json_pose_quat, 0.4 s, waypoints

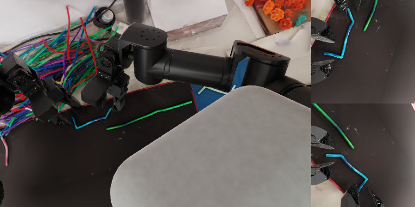R 310 141 24, -35 35 -87, 70 71 0, 29. L 317 255 21, -47 -18 -86, -33 94 -1, 37. Camera 151 35 868, 15 -5 -99, -32 -95 0
{"right": {"position": [0.310, 0.141, 0.024], "rotation": [0.238, -0.366, -0.894, -0.097], "gripper": 0.029}, "left": {"position": [0.317, 0.255, 0.021], "rotation": [0.256, 0.158, -0.952, 0.050], "gripper": 0.037}}

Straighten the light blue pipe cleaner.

{"right": {"position": [0.308, 0.141, 0.012], "rotation": [0.240, -0.365, -0.895, -0.096], "gripper": 0.026}, "left": {"position": [0.317, 0.259, 0.009], "rotation": [0.257, 0.157, -0.953, 0.042], "gripper": 0.033}}
